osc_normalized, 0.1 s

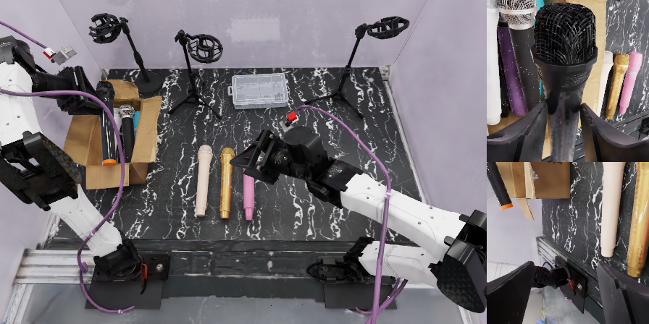R 220 0 197, 50 75 -44, 2 -52 -85, 62. L 376 390 235, 47 -44 -76, 4 -85 52, 33. Camera -131 -17 834, 49 2 -87, 1 -100 -2

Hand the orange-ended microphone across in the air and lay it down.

[0.007, 0.024, -0.002, 0.002, -0.003, 0.022, -0.44, -0.011, -0.063, -0.001, -0.024, 0.001, -0.010, 1.00]
